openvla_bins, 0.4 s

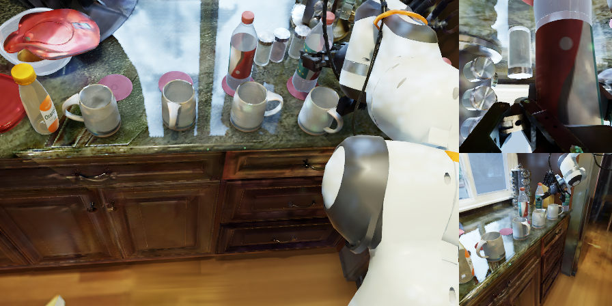R 202 -246 1059, -47 -36 81, -87 33 -36, 62. Camera 1091, 9 -54 -84

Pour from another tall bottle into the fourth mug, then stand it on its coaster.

128 130 132 128 128 129 63
